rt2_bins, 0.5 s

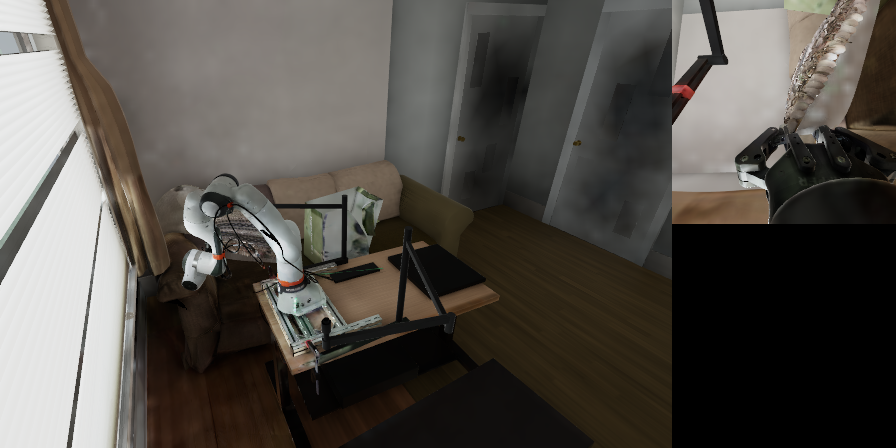R 476 263 409, 90 -43 3, 4 1 -100, 34. Camera -1260 355 1362, 81 -37 -46, -42 -91 0

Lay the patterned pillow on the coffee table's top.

0 95 175 164 136 148 128 254
